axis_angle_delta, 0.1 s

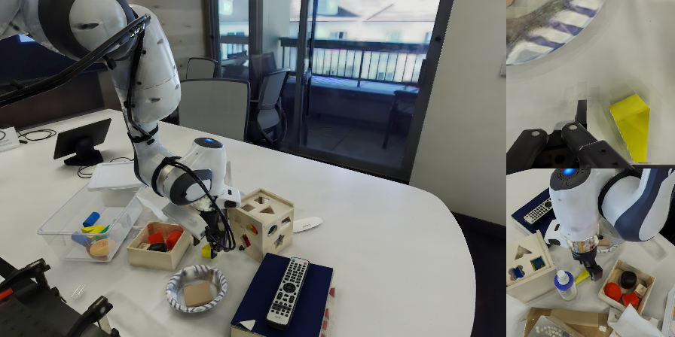R 558 -53 31, 0 13 -99, 15 98 13, 68. Camera -1 -543 642, 78 45 -44, 50 -87 -1

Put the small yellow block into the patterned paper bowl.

position: 0.6 -0.1 -0.8; rotation: -0.31 -0.41 0.86 1.9; gripper: 2.8
